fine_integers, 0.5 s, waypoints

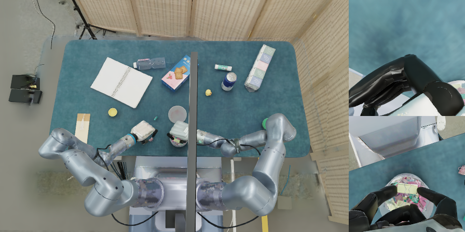R 243 13 89, -29 9 -95, 30 95 0, 30, tips -2 103 108, -21 130 132, -26 79 87, -42 75 79, -59 69 77. L 259 153 38, -22 -22 -95, 68 -73 1, 30, tips 2 91 119, 21 120 145, 30 69 105, 44 68 91, 58 62 77. Camera 23 19 1207, 29 1 -96, 3 -100 0
24310,1329,8932,-4247,-27988,-686,2997,-175,10326,10807,-2096,13000,13196,-2591,7852,8670,-4158,7457,7875,-5874,6865,7739,25862,15261,3791,27806,10962,-4326,2982,246,9051,11870,2122,11971,14478,2973,6887,10536,4397,6793,9094,5810,6220,7668

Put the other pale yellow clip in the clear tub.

24401,1330,7381,-4276,-28020,-598,3285,-177,10324,10811,-2095,12987,13194,-2591,7852,8669,-4158,7457,7874,-5874,6865,7739,25909,15242,867,27797,10965,-4343,3616,232,9098,11806,2118,11894,14460,2973,6887,10536,4397,6793,9094,5809,6220,7667
